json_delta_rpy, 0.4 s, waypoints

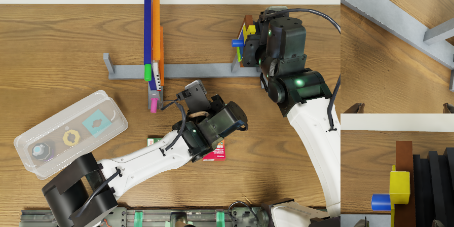R 428 -189 285, 82 1 -57, 1 -100 0, 36. L 313 -88 150, 75 -19 -63, 26 -79 56, 44. Camera 22 31 890, 33 -1 -94, 0 -100 1

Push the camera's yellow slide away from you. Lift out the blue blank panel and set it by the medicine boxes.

{"right": {"position": {"x": -0.1, "y": 0.0, "z": -0.1}}, "left": {"position": {"x": 37.7, "y": -7.0, "z": -1.9}, "rotation": {"roll": -27.1, "pitch": 1.7, "yaw": -1.6}, "grip": 0.47}}
